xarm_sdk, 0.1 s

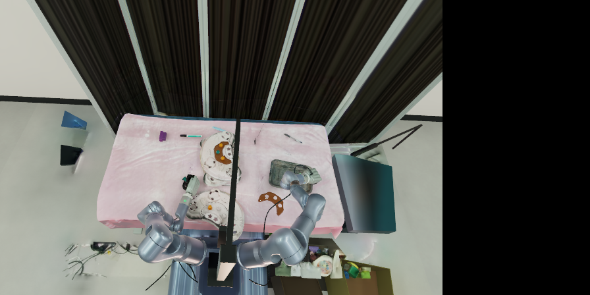R 472 -473 44, 43 24 -87, 47 -88 -1, 30, tips -20 94 119, -36 122 139, -40 79 98, -50 82 79, -68 78 74. L 429 220 13, 55 59 -58, 73 -68 0, 17, tips -11 95 111, 6 114 138, 15 78 86, 28 81 72, 46 79 68. Camera -146 24 1382, 51 0 -86, 4 -100 3
right.set_servo_cartesian([471.9, -472.6, 44.4, -179.3, -29.9, 27.9])
right.set_gripper_position(240)
right.move_thumb(-20.4, 93.8, 119.5)
right.move_index(-36.4, 122.0, 138.9)
right.move_middle(-39.8, 78.6, 97.7)
right.move_ring(-50.5, 82.4, 78.7)
right.move_little(-68.2, 78.0, 73.8)
left.set_servo_cartesian([429.4, 220.1, 12.6, 179.9, -54.4, 47.1])
left.set_gripper_position(136)
left.move_thumb(-10.8, 94.5, 110.8)
left.move_index(6.0, 114.1, 138.2)
left.move_middle(14.8, 77.6, 86.3)
left.move_ring(27.6, 80.6, 72.3)
left.move_little(46.0, 78.8, 68.2)

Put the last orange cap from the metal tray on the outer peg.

right.set_servo_cartesian([472.4, -472.2, 40.1, -179.3, -29.9, 27.8])
right.set_gripper_position(287)
right.move_thumb(-20.4, 93.9, 119.3)
right.move_index(-36.4, 121.8, 138.9)
left.set_servo_cartesian([428.5, 220.2, 24.4, 180.2, -54.3, 46.8])
left.set_gripper_position(72)
left.move_thumb(-10.8, 94.5, 110.9)
left.move_middle(14.8, 77.6, 86.2)
left.move_ring(27.5, 80.6, 72.2)
